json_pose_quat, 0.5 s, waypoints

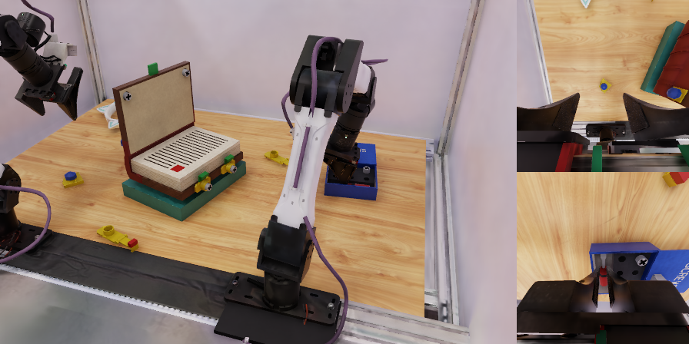R 390 -348 39, 0 26 -96, 99 10 3, 14. L 257 327 186, 58 -1 -82, -1 -100 0, 89. Camera -556 -440 623, 81 26 -52, 30 -95 0
{"right": {"position": [0.390, -0.348, 0.039], "rotation": [0.089, -0.662, -0.737, -0.099], "gripper": 0.014}, "left": {"position": [0.257, 0.327, 0.186], "rotation": [0.003, 0.953, -0.003, 0.302], "gripper": 0.089}}

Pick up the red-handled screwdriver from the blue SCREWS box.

{"right": {"position": [0.391, -0.345, 0.026], "rotation": [0.100, -0.656, -0.742, -0.098]}, "left": {"gripper": 0.090}}
